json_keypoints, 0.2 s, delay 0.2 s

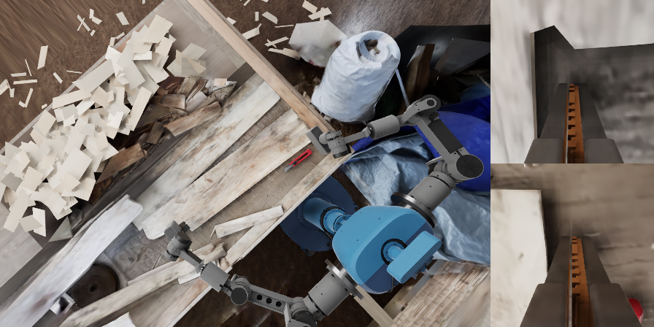R 392 -188 17, 1 0 -100, -99 11 -1, 0. L 549 604 15, 19 -2 -98, -97 11 -20, 0. Camera 523 173 1306, 3 -3 -100, -69 -72 0
{"right": {"points": [391.1, -188.6, 136.5, 401.9, -189.1, 16.6, 382.1, -186.9, 16.4]}, "left": {"points": [525.3, 606.3, 132.6, 538.9, 605.4, 13.0, 558.4, 603.3, 16.9]}}

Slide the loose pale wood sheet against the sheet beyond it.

{"right": {"points": [390.7, -188.7, 132.9, 401.6, -189.1, 13.0, 381.7, -187.1, 12.9]}, "left": {"points": [525.2, 606.5, 130.9, 538.7, 605.6, 11.2, 558.2, 603.4, 15.1]}}
